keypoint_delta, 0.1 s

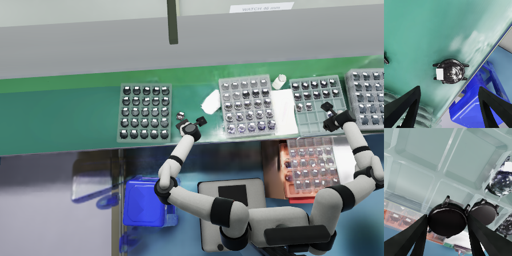R 728 1335 335, 0 100 0, 86 1 52, 45. L -29 1329 286, 0 100 0, 51 0 -86, 68. Camera 1391, 0 97 23, 100 0 0

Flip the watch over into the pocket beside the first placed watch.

R500503501510500505491500494 L500504500502500498498500506
